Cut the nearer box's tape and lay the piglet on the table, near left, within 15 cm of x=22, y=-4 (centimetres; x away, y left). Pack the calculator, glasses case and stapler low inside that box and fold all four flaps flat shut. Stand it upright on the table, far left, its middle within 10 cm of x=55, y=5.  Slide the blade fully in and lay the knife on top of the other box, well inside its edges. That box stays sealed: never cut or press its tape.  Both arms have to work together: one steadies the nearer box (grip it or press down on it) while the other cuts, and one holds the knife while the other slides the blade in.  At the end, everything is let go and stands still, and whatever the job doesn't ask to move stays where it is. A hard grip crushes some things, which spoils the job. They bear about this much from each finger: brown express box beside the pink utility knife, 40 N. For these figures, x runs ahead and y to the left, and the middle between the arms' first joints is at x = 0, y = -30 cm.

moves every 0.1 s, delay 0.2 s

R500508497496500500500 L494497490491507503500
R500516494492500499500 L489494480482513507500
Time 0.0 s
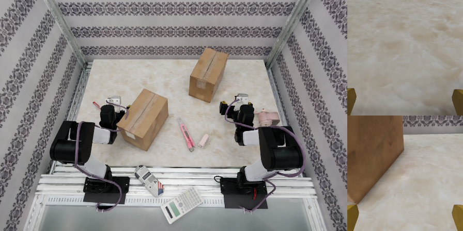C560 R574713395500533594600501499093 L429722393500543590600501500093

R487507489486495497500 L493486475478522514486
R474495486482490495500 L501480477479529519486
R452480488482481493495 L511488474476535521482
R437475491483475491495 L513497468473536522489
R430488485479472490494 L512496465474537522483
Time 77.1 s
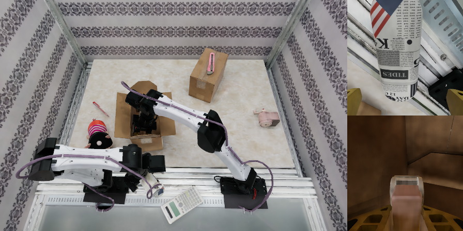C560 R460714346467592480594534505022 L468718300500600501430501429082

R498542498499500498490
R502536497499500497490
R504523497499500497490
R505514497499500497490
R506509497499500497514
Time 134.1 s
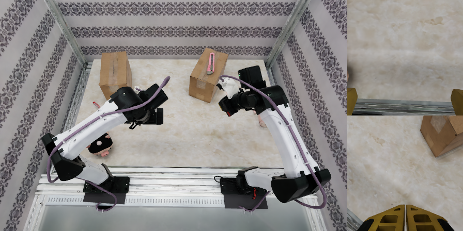C560 R547671363465583544578500562000 L472679350496592539600504503091

L507491504502503497500
L508491504503503497500
L508491504503503497500
L508491505503503497500
L507491505503502497500
L507491505503502497500
L507491505503503497500
L507491505503502497500
L507491505503502497500
L507491505503503497500
L507491505503502497500
L507491505503503497500
L507491505503503497500
L507491505503502497500
L508491505503503497500
L508491505503503497500
L507491505503502497500
R500500500500500500540 L507491505503502497500
R500500500500500500540 L507491505503502497500
R500501500500500500540 L507491505503502497500
R500501500500500500540 L507491505503502497500
R500500500500500500540 L507493505502502497500
R500500500500500500526 L505496504501502498500
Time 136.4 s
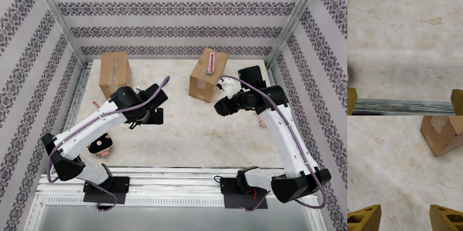C560 R547671363465583544578500562067 L472678350497592540600503502091

R500500500500500500510 L504499502
L504500501
L504500501
L504500501
L504500501
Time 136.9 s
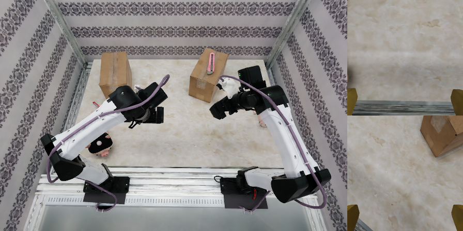C560 R547671363465583544578500562092 L472677350498591541600502501091

L503500501
L503500501
L504500501
L504500501
L504500501
L503500501
L504500501
L503500501
L504500501
L504500501
L504500501
L503500501
L503501501
L503501501
L503501501
L503501501
L503501501
L503501501
L503501501
L503500502
L503500502
L502500502
L502501502
L502501502
L502501502
L502501502
L502501502
L502501502
L502501502
L502501502
L502501502
L502500501
L501500501
hold
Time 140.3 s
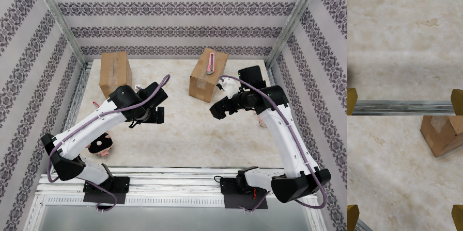C560 R547671363465583544578500562092 L473677350498592540600502500091

hold
